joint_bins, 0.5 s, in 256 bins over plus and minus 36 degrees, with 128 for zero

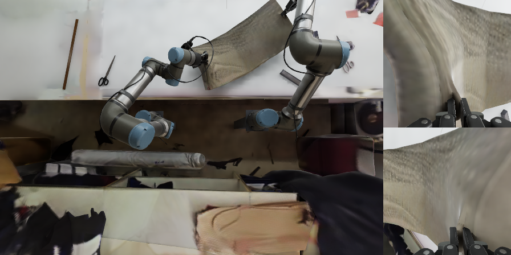R joints -99 -134 -45 -122 120 -48, 652 -503 235, -33 56 -76, 37 -66 -65, 10. L joints -114 -84 -124 -34 69 -59, 370 -16 233, 28 -50 -82, 41 -71 57, 10. Camera -101 -12 1283, 4 8 -100, 0 -100 -8

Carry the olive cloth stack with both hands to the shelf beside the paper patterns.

132 135 130 122 128 132 1 124 127 144 114 130 124 1
